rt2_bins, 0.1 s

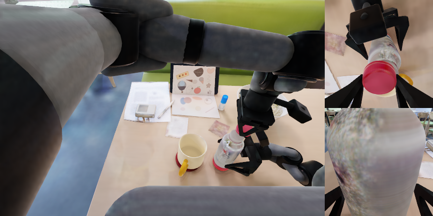R 330 -149 76, 0 100 -9, 100 0 -1, 89. L 335 -163 210, -1 -1 -100, -96 28 1, 41. Base. Camera 64 60 565, 70 0 -72, 0 -100 0

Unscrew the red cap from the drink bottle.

0 129 126 130 131 128 126 0 128 128 129 128 127 128 255 128 128 128
